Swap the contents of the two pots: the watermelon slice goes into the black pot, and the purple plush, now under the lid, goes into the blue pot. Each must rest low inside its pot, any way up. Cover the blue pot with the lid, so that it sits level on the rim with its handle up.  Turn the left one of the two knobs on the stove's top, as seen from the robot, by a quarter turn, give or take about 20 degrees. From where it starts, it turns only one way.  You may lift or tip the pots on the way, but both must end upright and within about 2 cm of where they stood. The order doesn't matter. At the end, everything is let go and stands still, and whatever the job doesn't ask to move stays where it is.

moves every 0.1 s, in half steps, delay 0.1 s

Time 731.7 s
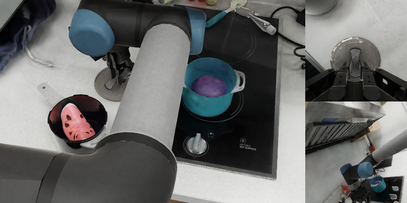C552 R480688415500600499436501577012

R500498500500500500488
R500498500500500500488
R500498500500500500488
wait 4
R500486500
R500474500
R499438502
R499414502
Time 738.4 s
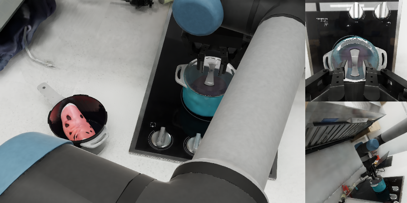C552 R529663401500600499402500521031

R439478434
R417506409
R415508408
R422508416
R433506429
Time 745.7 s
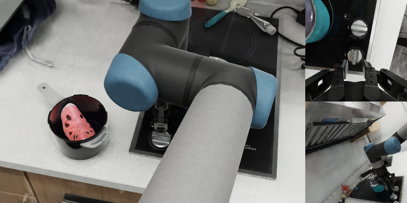C552 R504670375500600499494499400030

R501422498502500501507
R500444496502500501524
R500448496501500498518
R499450493501500498535
R499450493501500498524
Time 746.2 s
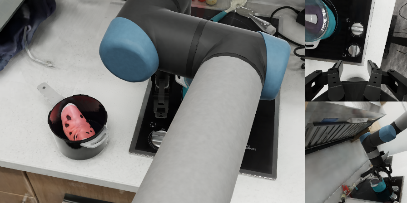C552 R504657374500600499495499400054

R499456493502500501531
R501460494502500501521
R502474496502500501512
R501484498
R502492501
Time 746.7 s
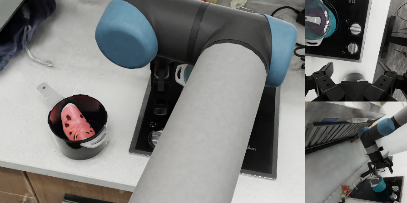C552 R503651373499600499495499400085

R502492501
R502494501
R500498500
hold
hold
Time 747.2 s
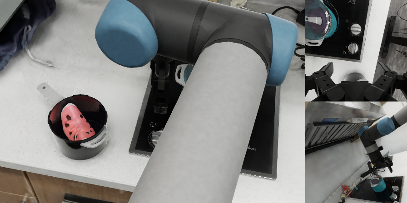C552 R504650373500600500495500400085

hold
hold
hold
hold
hold
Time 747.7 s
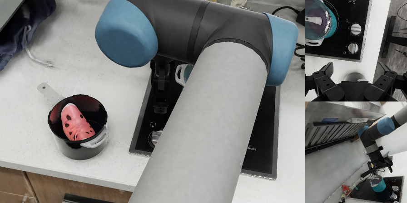C552 R504650373500600500495500400085

hold
hold
hold
hold
hold
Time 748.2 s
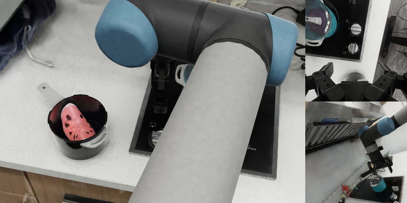C552 R504650373500600500495500400085

done
